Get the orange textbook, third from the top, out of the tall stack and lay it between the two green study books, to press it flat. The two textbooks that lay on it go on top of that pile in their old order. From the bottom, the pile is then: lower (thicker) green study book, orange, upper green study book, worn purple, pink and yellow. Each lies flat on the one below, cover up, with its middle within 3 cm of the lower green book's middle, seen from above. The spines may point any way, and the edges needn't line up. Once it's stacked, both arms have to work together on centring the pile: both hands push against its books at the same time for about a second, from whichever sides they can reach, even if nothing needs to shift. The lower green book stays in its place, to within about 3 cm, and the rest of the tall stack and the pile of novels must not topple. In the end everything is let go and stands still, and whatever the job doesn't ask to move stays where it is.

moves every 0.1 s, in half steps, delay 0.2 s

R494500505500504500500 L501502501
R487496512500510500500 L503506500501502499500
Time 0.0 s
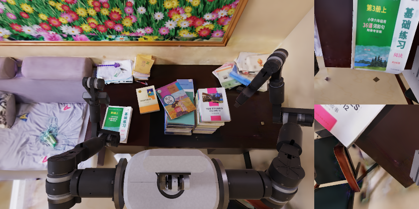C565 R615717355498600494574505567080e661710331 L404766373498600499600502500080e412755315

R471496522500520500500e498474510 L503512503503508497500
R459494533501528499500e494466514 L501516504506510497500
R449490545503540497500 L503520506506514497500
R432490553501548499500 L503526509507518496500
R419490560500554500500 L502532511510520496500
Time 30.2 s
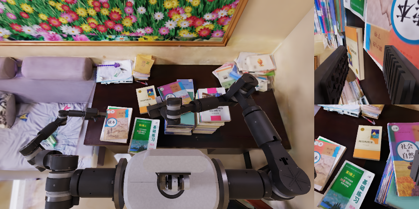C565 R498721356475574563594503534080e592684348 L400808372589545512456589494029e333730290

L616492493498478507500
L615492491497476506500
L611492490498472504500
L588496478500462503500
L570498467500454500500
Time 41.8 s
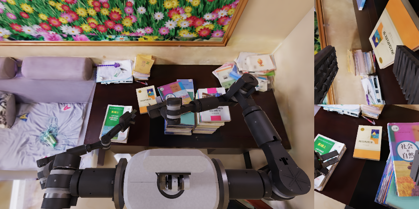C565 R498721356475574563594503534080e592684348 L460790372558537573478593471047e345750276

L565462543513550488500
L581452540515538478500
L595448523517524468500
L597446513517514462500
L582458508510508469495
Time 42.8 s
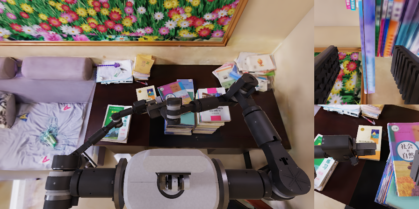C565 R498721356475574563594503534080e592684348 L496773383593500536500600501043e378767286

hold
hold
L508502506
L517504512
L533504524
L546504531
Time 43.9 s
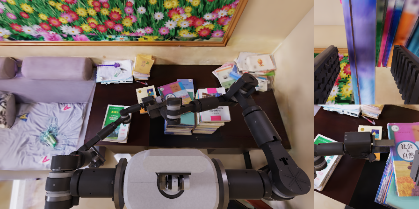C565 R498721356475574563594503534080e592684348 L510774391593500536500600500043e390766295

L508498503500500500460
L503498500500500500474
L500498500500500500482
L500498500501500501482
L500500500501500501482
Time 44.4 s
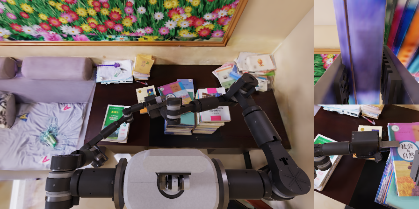C565 R498721356475574563594503534080e592684348 L514774393593500536500600499019e394766297

L499488499501500499490
L496478498502500496490
L493476498502500496490
L493478498502500496490
L497488500
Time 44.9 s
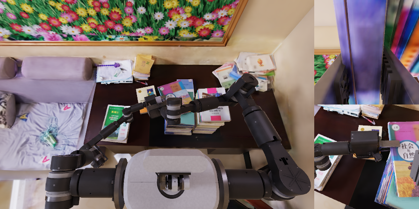C565 R498721356475574563594503534080e592684348 L514772392593499536500600502019e394766297

L500496500
hold
hold
hold
hold
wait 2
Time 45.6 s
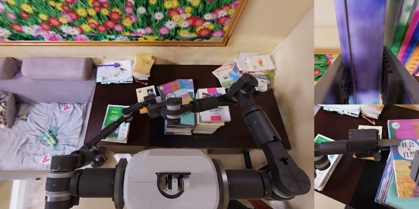C565 R498721356475574563594503534080e592684348 L513770392593498536502600502019e393766296

L489498500
L477498496
L451500494499504501490
L431502491499508501490
Re503482503 L401502491500508503490
Re504478502 L382502488500508503490
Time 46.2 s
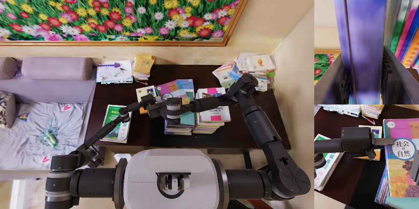C565 R498721356475574563594503534080e592684348 L506769391594497534502600501019e387765296

R503498503 L376504487500508503490
L373504484498510504490
L372506486498510504490
L370508487500508506490
Re501478501 L375518486500510508490
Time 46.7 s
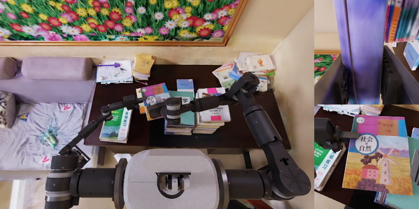C565 R498720356475574563594503534080e592682348 L477768386597499525501600500019e366758293

Re501476501 L376526485498512510490e428448499
L379538485498512513490e436446505
L382550482499512517490
R494510497 L383556480498512518490
R492516497500498500500 L389560481498512518490
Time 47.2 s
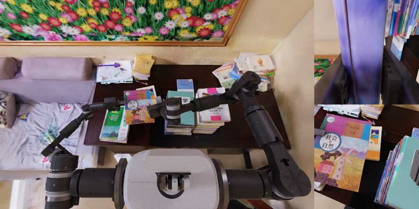C565 R498720356475574563594503534080e593680348 L445774381599506513494600500019e349746292

R483534491501492501493e500504500 L390560482499512520490
R479552487501488501492e500514500 L390558485498512518490
R474574484503486500488 L394554484499512517490
R464590479503482500491 L399552485499512517490
R461602473501480501487 L418546489498510513490
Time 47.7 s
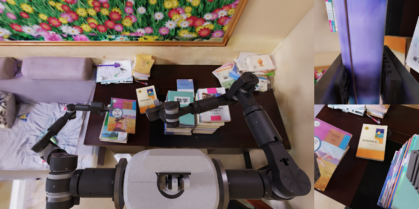C565 R494729355470572562592504540071e592683348 L416790374598522500478598501019e342737297

R458606473501480501489 L439540494498508510490
R460606472501480499486 L473542498500502506490
R460606472503478500489 L496546501
R458606473503478500486e499586476 L507536499
R461610473503480500489e501594472 L508524500
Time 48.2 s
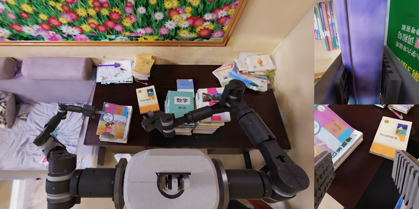C565 R483754349458569558583503556048e590698345 L400802372595531493469595502019e345734304

R460612469500480503486 L506518500500502503490
R461610470500480500489 L504518502500502506490
R463604475501480499487e498576463 L504520502500500508514
R463598475501480501490e501582458 L504522499500500508500
R471582475499486501491 L502524496501500507508
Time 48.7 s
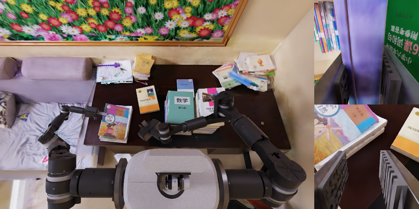C565 R471781343446566551569502572024e589717338 L402807372594533493467594503021e349735307

R478568482500490500494 L501524499501500507500
R483544488501492501500e501538475 L503520497501500507507
R492528491e506536478 L504516499500500506507
R499516496 L500510497
R500506497
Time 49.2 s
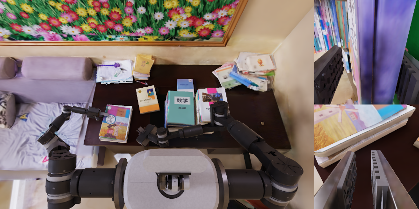C565 R464798339440565546561500579013e589730331 L403813372591540494460592503039e348736307

hold
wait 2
R497506503500498500500 L490500501
R494512505 L479498501
R487528507500496500500 L463496504
R478540509e495532474 L452496507
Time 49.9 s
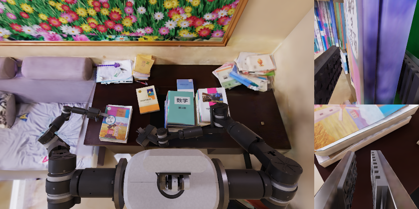C565 R464799338439565545561501580012e589733329 L402814371591541493460591502041e349736307

R473560512499494499495e487542463 L453502497501496501491
R468574513497494500495 L459508486501494504490
R467574517500494500500 L459516467501492507480
R467570514500494500500 L458520458500490508483
R470552509500496500494e469526461 L458526446500490508484
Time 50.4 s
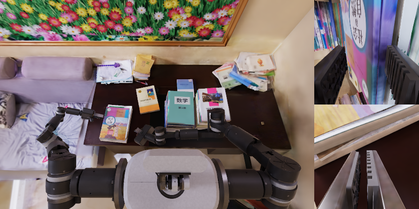C565 R458812342437565542556501583006e586739323 L392814370591541495459591502033e348734308

R473538506500498500494e474526461 L462528445500490508489
R474526502 L478536444500492508491
R474516502 L493542446500492508495
R473506501 L510530461498496504500
R472504502e474508475 L519518471497498503500
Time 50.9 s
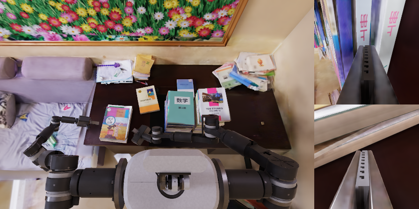C565 R450825345435565540553500585000e577743314 L384822359587549504451587499000e336734289

R473502501e480512472 L524510488
R482504498 L520504492
R490500498 L510500496
hold
hold
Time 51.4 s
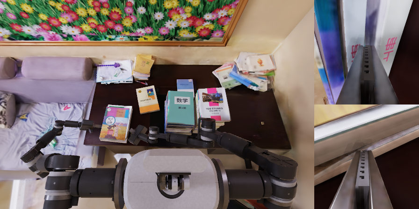C565 R444826345435565540553500585000e571744310 L388825354586550506450586497000e334735282

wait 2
R496500501 L503500500
R490500501 L506502500
R489500500 L506500500
R492500500 L504500499
R496500498
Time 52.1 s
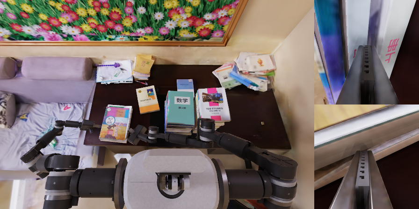C565 R443826345435565540553500585000e569744309 L389825354586551506449586497000e334735282

R500500500 L500500500
R500500500
R490494504
R494496500
hold
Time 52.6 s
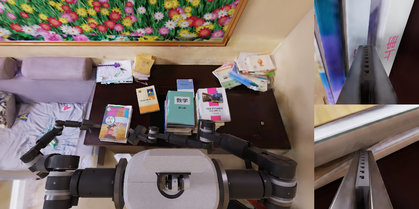C565 R443827345436565540553500585000e569745308 L389825355586551507449586497000e333735282

hold
R500496500 L503500500
R500494500
R499496501 L504500499
L506500497
Re505516485 L504500499
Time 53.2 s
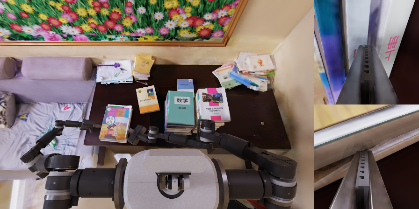C565 R443826345436565540553500585000e569745308 L389825355586551507449586497000e333735282

Re505518482 L504500499
L506500500
L504500499
hold
hold
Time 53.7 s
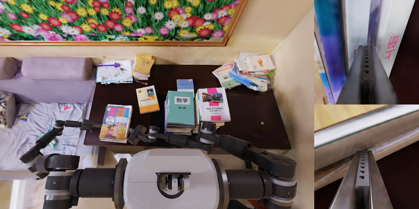C565 R443826345436565540554500584000e570747306 L389825355586551507449586497000e333735282

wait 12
R507496499 L494498500
R517494498 L484496501
R528484495501498501514 L473484503500500500514
R538476494501500501508 L467472506500500500507
R538456491501502501519e560530496 L467448506501500501511
R533436486503502503518e557530491 L470424509500500503511
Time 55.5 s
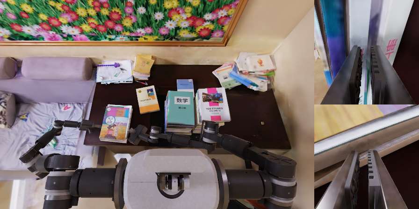C565 R446822344435564540553501585008e576749307 L387823354586550505450586497008e332733281

R533418480503504506535 L470408512500500506537
R533404477504504507529 L471402516500500508532
R530416480504502504531 L475414515500500508538
R526434484504502504518 L480430513501500507522
R519454491503502503512 L486454508501502504515
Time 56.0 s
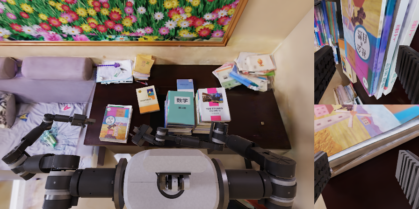C565 R454805340434561544555500584055e588754307 L381804356585553505447585496051e323721279

R510474493500500503507 L489472505500502503507
R504488499 L494486505
Re503506492 L497496503
Re500506492
hold
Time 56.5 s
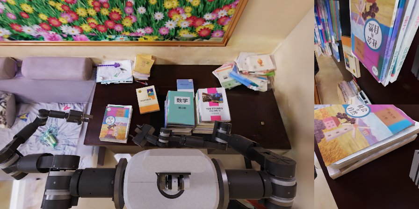C565 R458793338433559545556500583079e593755308 L378793359583556505444583497080e319712279

hold
hold
hold
hold
hold
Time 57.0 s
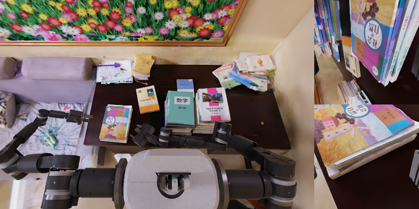C565 R458794338433559545556500583079e593755308 L378793359583556505444583497080e319712279

hold
hold
hold
hold
hold
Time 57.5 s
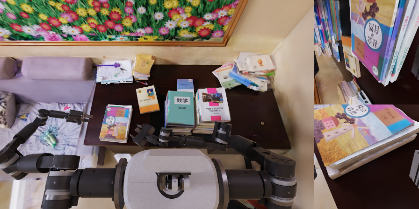C565 R458794338433559545556500583079e593755307 L378793359583556505444583497080e319712279

hold
hold
hold
hold
hold
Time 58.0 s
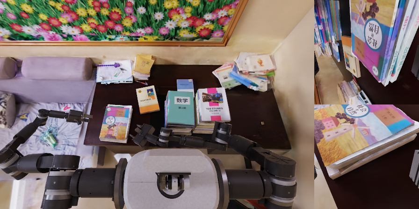C565 R458794338433559545556500583079e593755307 L378793359583556505444583497080e319712279

done
